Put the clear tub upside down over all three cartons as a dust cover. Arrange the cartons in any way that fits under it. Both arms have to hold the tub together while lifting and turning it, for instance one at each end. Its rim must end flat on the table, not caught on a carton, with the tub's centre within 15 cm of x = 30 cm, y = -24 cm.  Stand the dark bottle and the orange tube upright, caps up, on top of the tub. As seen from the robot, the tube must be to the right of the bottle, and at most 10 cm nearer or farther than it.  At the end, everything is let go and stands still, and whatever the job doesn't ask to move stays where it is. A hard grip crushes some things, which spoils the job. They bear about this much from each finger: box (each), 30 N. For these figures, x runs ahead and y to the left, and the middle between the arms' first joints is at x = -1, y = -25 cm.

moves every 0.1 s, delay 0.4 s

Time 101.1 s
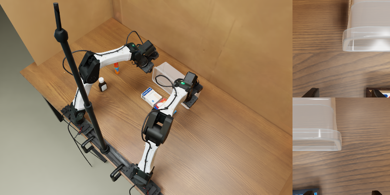C558 R558787425529591529570500429045 L502786482529591529570500428040

R502533498495500503500 L499531501498499504500
R504545499495500503500 L500538503498499504500
R505560500493500504500 L499545503497499504500
R506573498491500506500 L499551504497499505500
R508567502492500505500 L502542507498499503500
R509555505494499504500 L505532510500499501500
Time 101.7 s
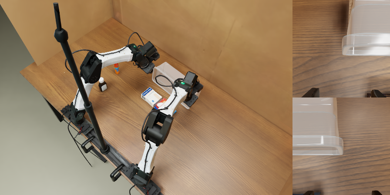C558 R559787427531590531570501429045 L504790483529591529570500429040

R510541504495499503500 L505519510
R511531504496499503500 L504511510500499500500
R512523505497500502500 L504504512
R513519506498500502500 L505500513
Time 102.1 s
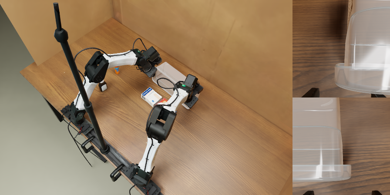C558 R561798431531590532570501429045 L508802485529591529570500429040

R508519501497500503500 L502498508
R504520495495499503500 L496500503
R502522493495499504500 L493501501
R503522494495500504500 L494501502
